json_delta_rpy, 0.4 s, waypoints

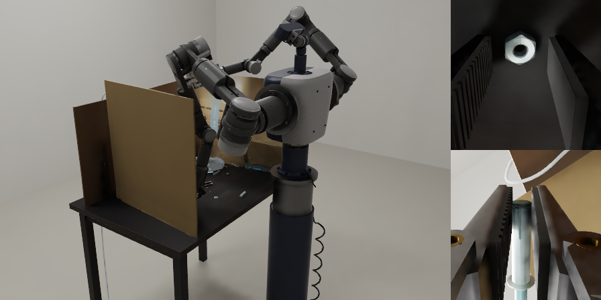R 595 -21 478, 53 82 -20, -54 15 -83, 10. L 346 233 19, 19 18 -97, -21 97 14, 29. Camera -712 1445 870, 55 -76 -34, -81 -59 0

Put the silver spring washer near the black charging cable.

{"right": {"position": {"x": 0.0, "y": 0.0, "z": -0.1}, "grip": 0.00}, "left": {"position": {"x": 55.8, "y": -58.2, "z": 68.1}, "rotation": {"roll": -7.5, "pitch": -5.1, "yaw": -5.4}, "grip": 0.42}}
